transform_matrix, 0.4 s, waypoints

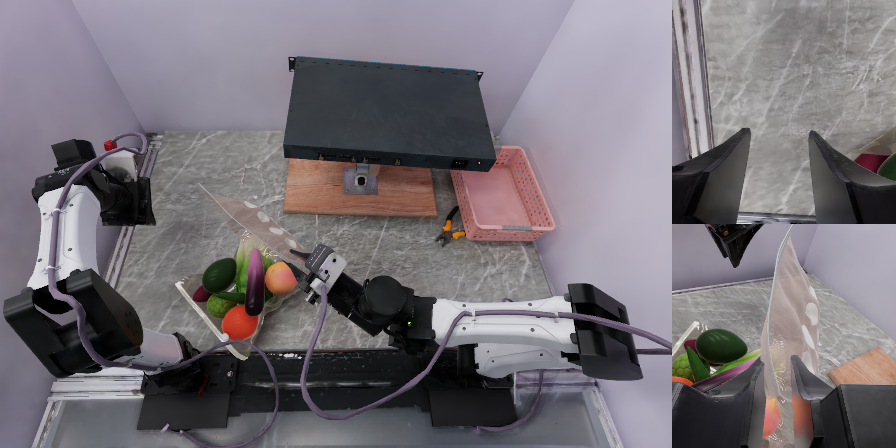R 155 70 277, 58 81 9, 77 -58 26, 16. L 306 423 168, 49 1 -87, 3 -100 0, 44. Camera -122 8 855, 52 -3 -86, -2 -100 2
right matrix: -0.262 0.772 0.579 0.155 0.077 -0.581 0.810 0.070 0.962 0.257 0.093 0.277; gripper: 0.016
left matrix: 0.871 0.032 0.490 0.306 0.029 -0.999 0.015 0.423 0.491 0.001 -0.871 0.168; gripper: 0.044

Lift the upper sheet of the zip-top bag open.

right matrix: -0.075 0.828 0.556 0.170 -0.093 -0.561 0.823 0.045 0.993 0.011 0.119 0.272; gripper: 0.019
left matrix: 0.870 0.032 0.491 0.306 0.029 -0.999 0.014 0.423 0.492 0.002 -0.871 0.168
